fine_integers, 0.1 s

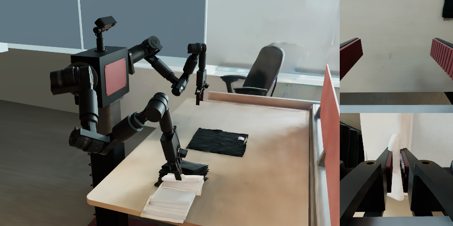R 544 -489 139, 12 25 -96, 10 -97 -24, 9. L 365 463 131, -3 -2 -100, 2 -100 2, 86. Camera 936 -1677 868, -32 88 -34, 94 34 0
54433,-48868,13878,-28863,-1302,-1871,887,36535,46262,13096,31226,248,-487,8560

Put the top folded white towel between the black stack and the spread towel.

54513,-48856,15331,-28818,-1312,-1892,0,36521,46275,13111,31231,241,-482,8560
